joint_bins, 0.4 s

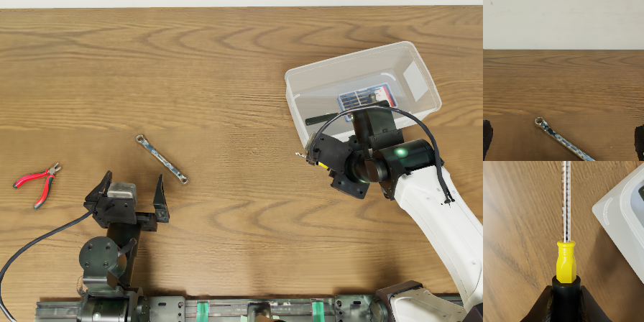R joints 16 78 55 -48 -7 -53, 275 -155 123, 26 20 -94, 91 -39 17, 16. L joints -3 2 0 -6 3 1, 244 237 162, 99 -7 -15, -7 -100 -1, 94. Camera 23 40 904, 33 -1 -95, -1 -100 0

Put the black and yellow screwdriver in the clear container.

109 189 218 88 126 85 0 128 128 128 128 128 128 255
